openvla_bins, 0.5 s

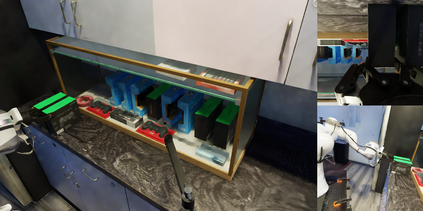R -570 33 1198, 56 -24 79, -82 -28 50, 70. Camera 793, -6 -83 -56

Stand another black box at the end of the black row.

117 105 89 106 143 135 244
